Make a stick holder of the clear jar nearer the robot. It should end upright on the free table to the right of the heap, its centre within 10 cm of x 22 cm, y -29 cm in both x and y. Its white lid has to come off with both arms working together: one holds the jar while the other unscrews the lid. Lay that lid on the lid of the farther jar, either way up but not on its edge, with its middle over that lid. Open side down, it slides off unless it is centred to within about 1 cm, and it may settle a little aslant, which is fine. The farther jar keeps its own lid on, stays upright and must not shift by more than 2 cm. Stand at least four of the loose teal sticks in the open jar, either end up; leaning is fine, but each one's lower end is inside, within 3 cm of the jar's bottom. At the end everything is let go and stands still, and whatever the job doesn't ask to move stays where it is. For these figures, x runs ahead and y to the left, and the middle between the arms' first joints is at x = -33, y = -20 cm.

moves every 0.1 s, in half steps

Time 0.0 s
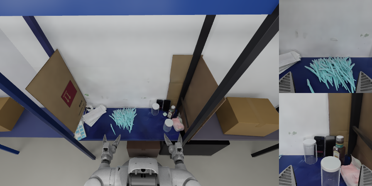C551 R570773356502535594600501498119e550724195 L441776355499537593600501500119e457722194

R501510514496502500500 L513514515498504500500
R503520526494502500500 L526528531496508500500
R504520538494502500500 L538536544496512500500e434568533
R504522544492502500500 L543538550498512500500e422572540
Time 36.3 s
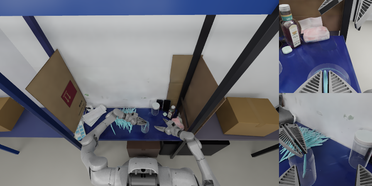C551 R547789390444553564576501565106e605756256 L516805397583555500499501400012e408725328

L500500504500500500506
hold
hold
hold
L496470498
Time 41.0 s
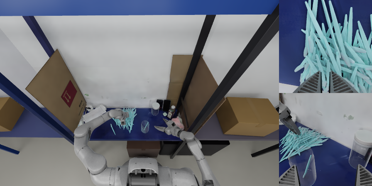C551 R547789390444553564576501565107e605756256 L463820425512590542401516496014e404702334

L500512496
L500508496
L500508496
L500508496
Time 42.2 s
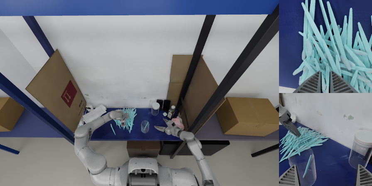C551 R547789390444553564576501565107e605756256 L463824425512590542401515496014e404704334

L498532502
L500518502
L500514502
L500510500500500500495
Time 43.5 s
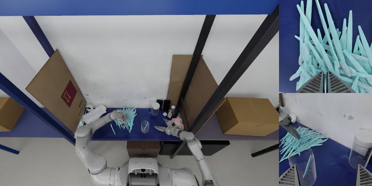C551 R547789390444553564576501565107e605756256 L463826424512590542401514497004e406705334

L500450506
L498480504
L498496500
L498496500
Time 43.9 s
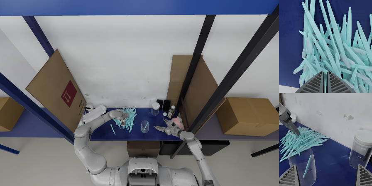C551 R547789390444553564576501565107e605756256 L463822425512590542401514497005e404703334

L500496500
L500496500
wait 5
L514484491496492496500
L529468480489486491500
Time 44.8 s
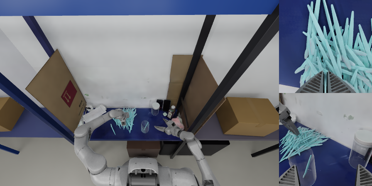C551 R547789390444553564576501565107e605756256 L464820424512591541401516494005e404702334

L549452473485480487500
L558442467481476485500
L564438465481474483500
L562436465481474483500
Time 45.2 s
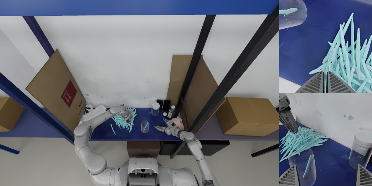C551 R547789390444553564576501565107e605756256 L476808415517594529408525471005e405699335

L562438463481474483500
L562438465481474483500
L562440465481474483500
L564440465481474483500
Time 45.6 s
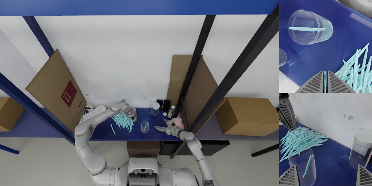C551 R547789390444553564576501565107e605756256 L489795407524595519419531450005e406697336

L564440463479474483500e511464509
L562440463479474483500e511456509
L561426475485472483500
L563432471483472483500
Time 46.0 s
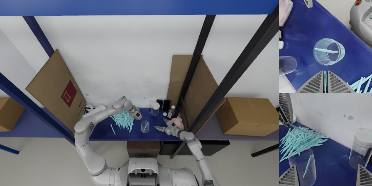C551 R547789390444553564576501565107e605756256 L500784400533594511433531433005e407691337

L562440463479474483500
L562440461479474483500e508466506
L560440461479474483500e508460504
L559432475483472483500
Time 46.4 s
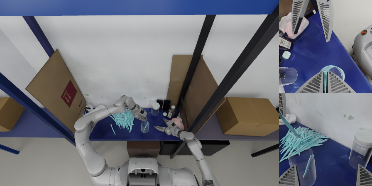C551 R547789390444553564576501565107e605756256 L514769389545589502454526415005e408686338

L549458481483472483500
L539488484481474485500
L518536497479474485500e494528498
L505566512479474483500e490544493
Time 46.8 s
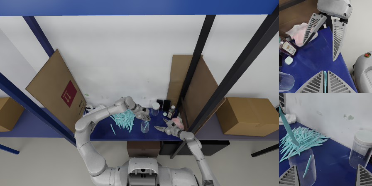C551 R547789390444553564576501565107e605756256 L521768387556583500473518405005e408689338

L493554516485482491500
L491554515488486493500
L491564518487484489500
L487578519485482489500
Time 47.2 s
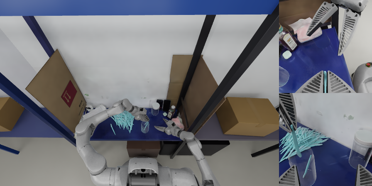C551 R547789390444553564576501565107e605756256 L520780391562579499485511402005e406696336

L491552511492488494500
L490550509492490494500
L487562511492488492500
L481578511489486491500
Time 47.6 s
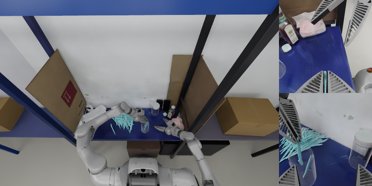C551 R547789390444553564576501565107e605756256 L518790393566576500494505400005e406703335

L488552505492492494500
L492552502494494498500
L496560500496494496500e506542492
L494558498496496498500e506542492
